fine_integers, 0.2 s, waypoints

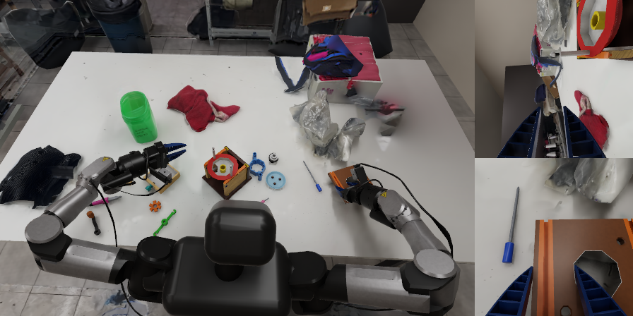R 404 -445 58, 65 25 -72, 36 -93 0, 49. L 455 211 219, 58 -79 -21, -15 15 -98, 27. Camera -130 -32 1051, 55 3 -83, 5 -100 0
40387,-44502,5837,-27409,-5097,-11091,4864,45526,21129,21929,-7144,20700,-16886,2660

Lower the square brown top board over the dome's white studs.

39952,-44047,7338,-27302,-5381,-11157,636,45524,21120,21953,-7163,20709,-16884,2750
